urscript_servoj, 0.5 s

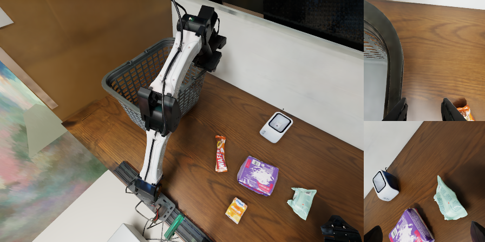R joints 2 30 29 -30 1 47, 244 -243 210, 86 1 -51, -35 -71 -61, 75. L joints 14 121 140 -80 12 9, 478 336 304, 52 -7 -85, 1 -100 9, 31. Camera -30 69 755, 44 36 -83, 63 -78 0
servoj([0.0271, 0.5186, 0.5130, -0.5274, 0.0156, 0.8233]) # right
rq_move(60) # right
servoj([0.2497, 2.1034, 2.4451, -1.3914, 0.2159, 0.1573]) # left
rq_move(175) # left

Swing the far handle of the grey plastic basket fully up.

rq_move(59) # right
servoj([0.2807, 2.1398, 2.5154, -1.3701, 0.1885, 0.2378]) # left
rq_move(172) # left
